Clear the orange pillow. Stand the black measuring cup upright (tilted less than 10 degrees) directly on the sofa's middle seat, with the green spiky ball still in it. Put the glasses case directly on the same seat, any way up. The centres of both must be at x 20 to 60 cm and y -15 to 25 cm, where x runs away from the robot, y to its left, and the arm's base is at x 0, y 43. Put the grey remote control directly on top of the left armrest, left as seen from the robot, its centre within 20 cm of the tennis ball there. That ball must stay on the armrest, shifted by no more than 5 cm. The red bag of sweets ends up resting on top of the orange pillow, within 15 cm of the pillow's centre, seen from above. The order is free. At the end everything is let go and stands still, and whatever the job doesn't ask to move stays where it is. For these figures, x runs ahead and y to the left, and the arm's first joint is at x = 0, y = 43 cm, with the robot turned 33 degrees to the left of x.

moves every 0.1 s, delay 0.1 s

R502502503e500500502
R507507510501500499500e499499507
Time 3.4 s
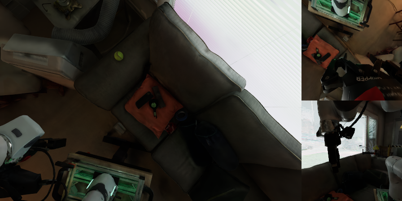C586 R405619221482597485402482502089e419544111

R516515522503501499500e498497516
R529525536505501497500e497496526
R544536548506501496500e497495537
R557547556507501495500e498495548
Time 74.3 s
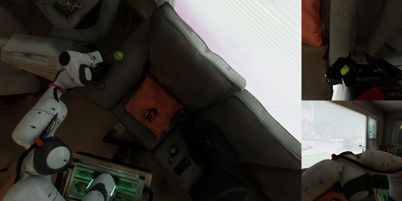C586 R420721333523594526413508548064e401616206

R500499499500500500510
hold
hold
hold
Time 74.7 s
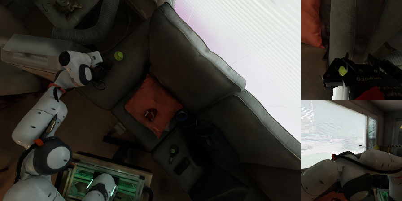C586 R420721333523594526413508548079e401616206

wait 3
R500500498
R500501498
R498490495
R496480493
R494465488
R494454483
R497447477500500500510
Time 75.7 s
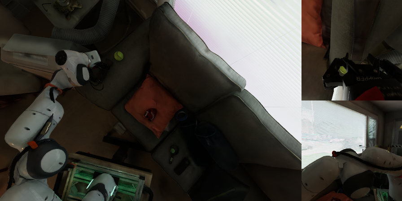C586 R418716332523594526413508548079e400611205

R499445473500500500510
R502461477500499500508
R504477483
R505492490
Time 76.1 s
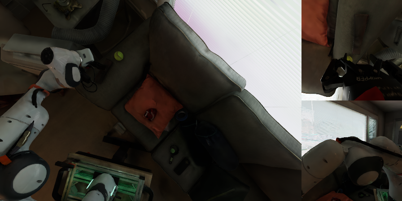C586 R416701327522594526413507549089e396597200

R507499496
R506501501
R505499503
R502497504
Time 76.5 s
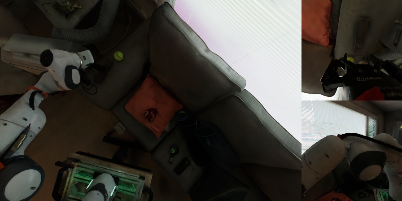C586 R417701324522594525413508548089e395594199

R500496504
R499497503
R498498503
R498499502
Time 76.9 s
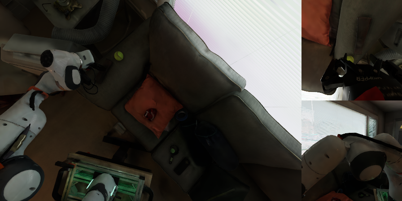C586 R418700325523594526412508548089e395594199

R499500502
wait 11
R499502500
R499502500
R499502500
hold
hold
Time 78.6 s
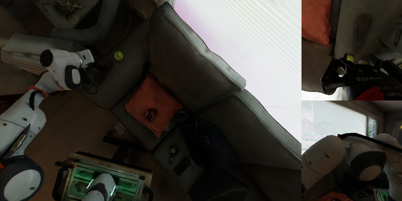C586 R417700325523594526412508548089e395594199

hold
hold
hold
hold
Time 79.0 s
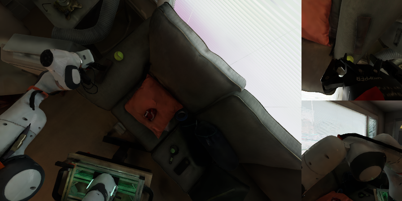C586 R417700325523594526412508548089e395594199

done
